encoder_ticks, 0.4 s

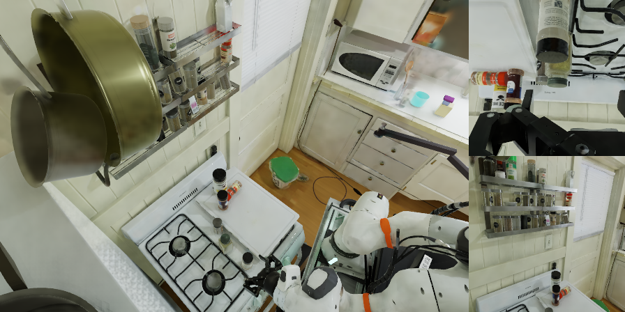R joints -7 -52 82 -158 -7 149 91, 306 303 186, 78 -27 -57, 29 95 -5, 87. Camera 228 571 1165, 31 -55 -77, -87 -49 0
1968,1455,2976,246,1965,3744,3087,87

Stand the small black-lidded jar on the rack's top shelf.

1950,1381,3163,196,1954,3843,3270,87
